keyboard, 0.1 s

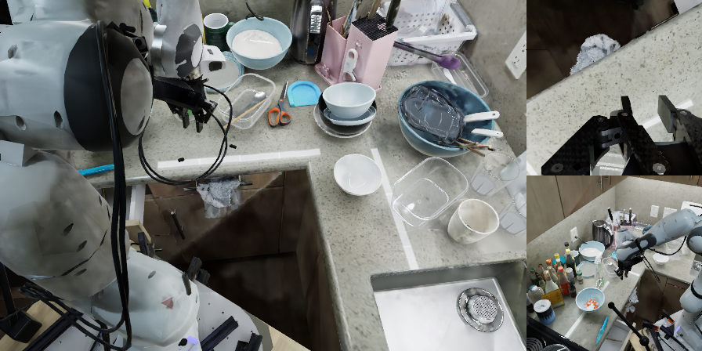R -182 738 633, -5 99 -12, -93 -1 36, 34. Camera 880, 0 84 54, 100 0 0

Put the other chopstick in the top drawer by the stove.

> d10 r2 w7 e1 x1
